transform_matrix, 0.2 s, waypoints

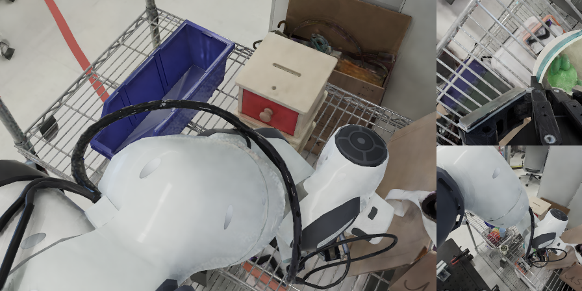R 651 -148 54, 1 1 -100, 69 72 1, 5. Camera 281 -184 907, 44 30 -85, 57 -82 0
matrix: -0.721 0.693 0.006 0.651 0.693 0.721 0.007 -0.148 0.000 0.009 -1.000 0.054; gripper: 0.005

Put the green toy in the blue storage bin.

matrix: -0.704 0.710 -0.006 0.660 0.710 0.704 0.005 -0.149 0.008 0.000 -1.000 0.048; gripper: 0.000
